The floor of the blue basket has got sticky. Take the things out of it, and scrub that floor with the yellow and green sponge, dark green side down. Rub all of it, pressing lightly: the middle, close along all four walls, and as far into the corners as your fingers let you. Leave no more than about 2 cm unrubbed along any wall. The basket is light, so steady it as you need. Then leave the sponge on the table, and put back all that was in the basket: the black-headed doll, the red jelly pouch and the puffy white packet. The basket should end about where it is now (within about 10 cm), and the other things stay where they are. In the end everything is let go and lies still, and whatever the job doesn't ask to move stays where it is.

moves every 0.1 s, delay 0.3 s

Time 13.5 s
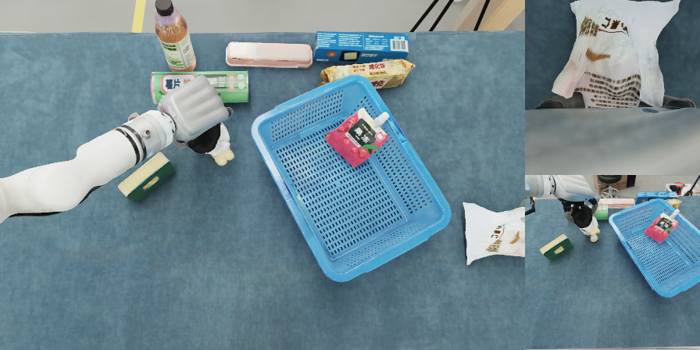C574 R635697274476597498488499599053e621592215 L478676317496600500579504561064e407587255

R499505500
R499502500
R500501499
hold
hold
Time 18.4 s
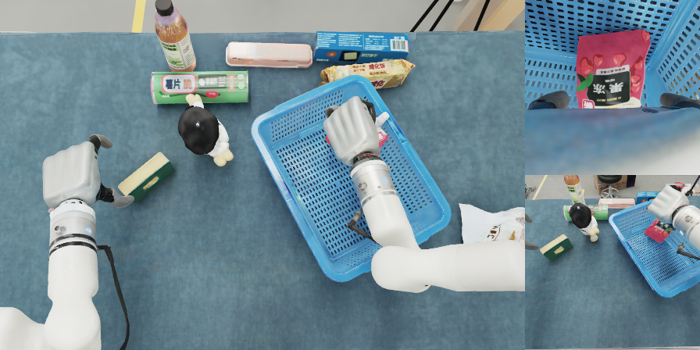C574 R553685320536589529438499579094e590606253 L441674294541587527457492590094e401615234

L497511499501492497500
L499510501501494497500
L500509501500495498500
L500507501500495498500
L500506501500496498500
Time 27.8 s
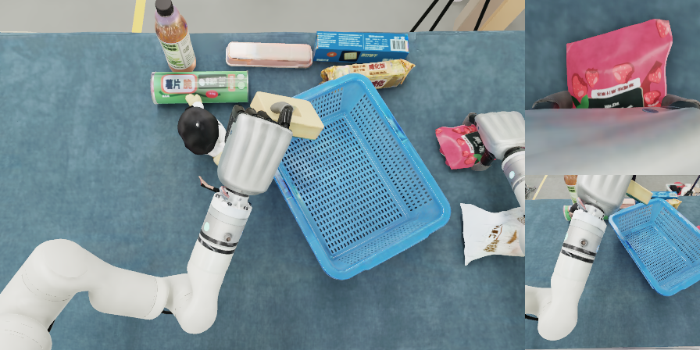C574 R619707320484599499488499599077e605609237 L509647311526557578543421544019e443626249

L506504498
L504503498
L502502498
L501501499
L501501499
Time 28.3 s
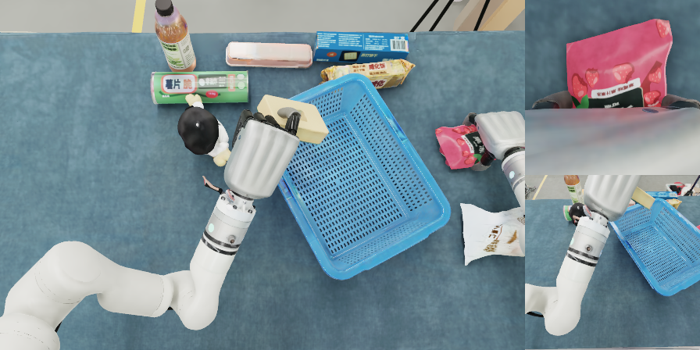C574 R619707320484599499488499599077e605609237 L511649310527555579547421540019e446627249

L501501499
L501501499
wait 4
R500500500500500500530
R500500500500500500530
R500500500500500500517
R500500499500500500505
hold
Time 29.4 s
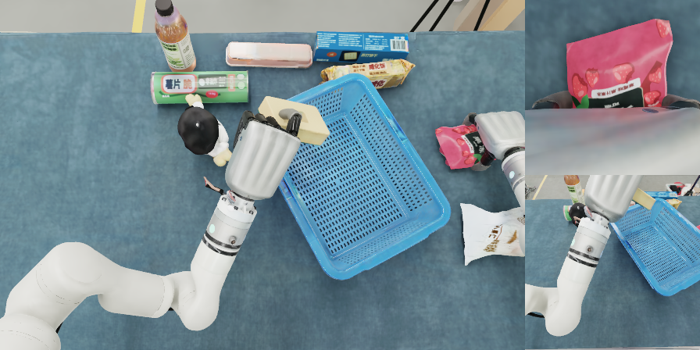C574 R619707320484599499488499599091e605609237 L512649310527556578547421540019e446627248

hold
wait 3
R495478500499500501500
R489457501498500502500
R477449504498502506500
R466456500497502508500
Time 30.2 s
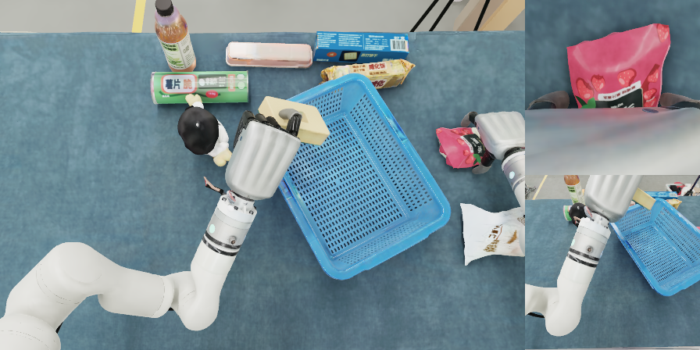C574 R619706320485599498487500599093e606607237 L512649310527556578547421540019e446627248

R456461499495501511500
R456462500494500510500
R455466500492499510500
R453469500491499511500
R460475500493499510500
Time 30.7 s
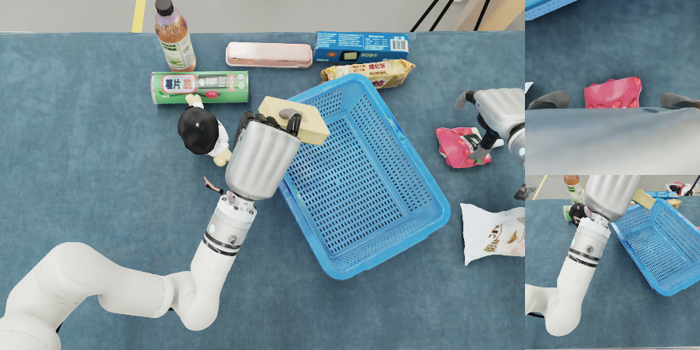C574 R601681321473596492487504599093e612582238 L512649310527556578547421540019e446627248

R466481499494499508500
R469484498494500507500
R479489500496499505500
R480490499496499504500
R474487499496500505500
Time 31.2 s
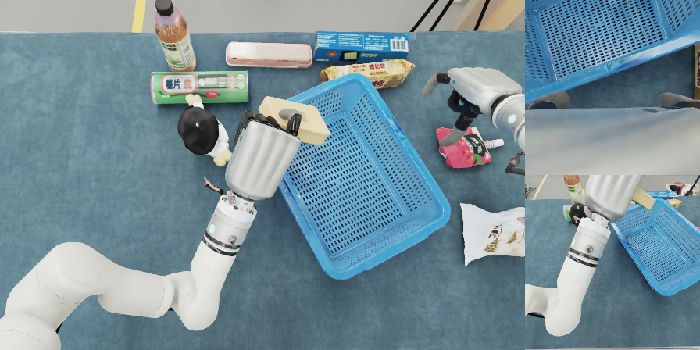C574 R583670321459589482485513598094e607567244 L512649310527556578547421540019e446627248

R467483500496499506500
R479490498496499504500
R479490498497499503500
R473487498496500504500
R467484499496499505500
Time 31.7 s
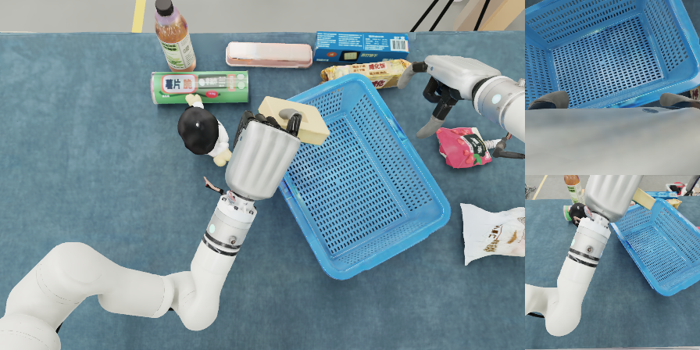C574 R570663321451583476483518597094e602560247 L512649310527556578547421540019e446627248

R479490498498499503500
R480491497498500503500
R474488498497500504500
R467484499497499504500
R479491498497499502500
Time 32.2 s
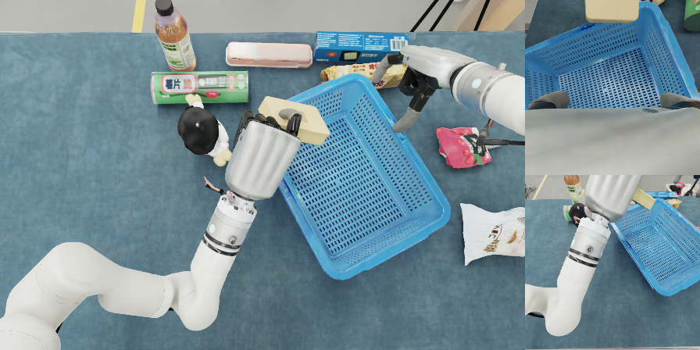C574 R557656321445578471481522596094e595554250 L512649310527556578547421540019e446627248

R479492497497499502500
R473489497497500504500
R466486498497499505500
R479492497497499503500
R478496496497499503500
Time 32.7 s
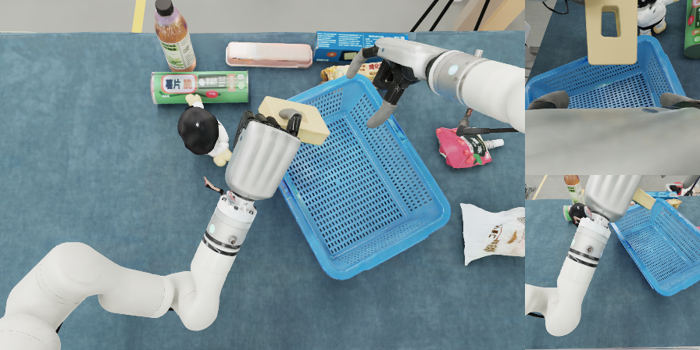C574 R544650320440573468479525595094e588549252 L512649310527556578547421540019e446627248

R471498494495500506500
R466498493495499507500
R477499495496499504500
R484507494
R489513493
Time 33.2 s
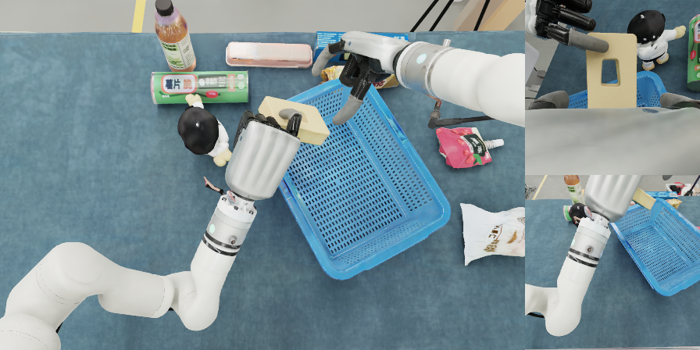C574 R528646318433564463476529593094e582547254 L512649310527556578547421540019e446627248

R490515491
R492511493500500501500
R494509495
R496508496
R496507496
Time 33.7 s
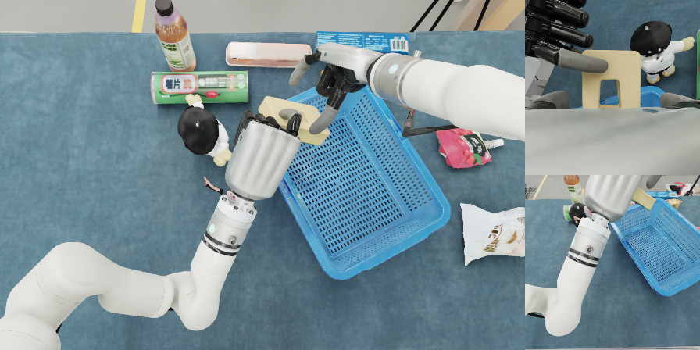C574 R522650316432562461475530592094e579549257 L512649310527556578547421540019e446627248

R496507496
R496508496
R497508496
R498506496
R499503498
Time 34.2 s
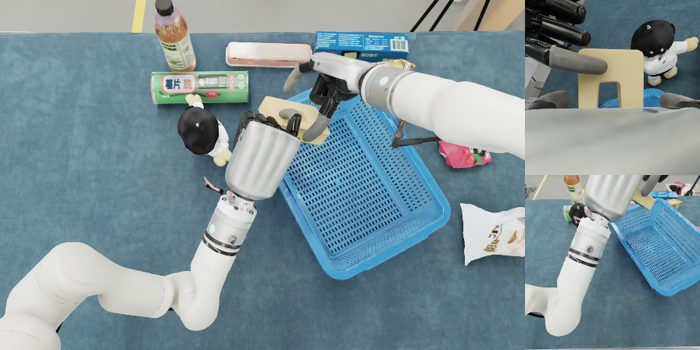C574 R520653314432562461475529592094e578551258 L512649310527556578547421540019e446627248

R500502499
hold
hold
hold
hold
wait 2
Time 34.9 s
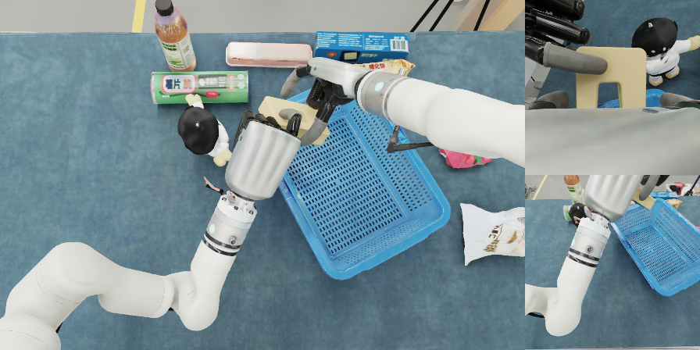C574 R519654313432562461475530592094e578552258 L512649310527556578547421540019e446627248

R500500500499500500460
R500500500499500500460
R500500499500500500460
R500500500500500500460
R500500500500500500460
R500500500500500500460
